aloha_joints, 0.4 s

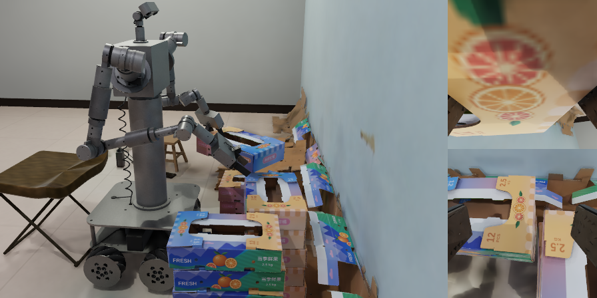R joints 80 -109 -75 -118 25 60 -13, 443 -331 657, 73 19 -66, 16 -98 -10, 78. L joints 84 106 -36 -111 24 118 70, 262 287 590, 31 40 -86, -78 62 0, 66. Camera 504 -1775 1261, -9 93 -34, 99 10 0
[1.465, 1.842, -0.628, -1.941, 0.414, 2.064, 1.215, 0.84, 1.404, -1.908, -1.307, -2.062, 0.428, 1.042, -0.224, 1.00]

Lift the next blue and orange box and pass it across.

[1.465, 1.842, -0.628, -1.941, 0.414, 2.064, 1.215, 0.70, 1.813, -1.991, -1.467, -1.758, 0.282, 1.156, -0.281, 1.00]
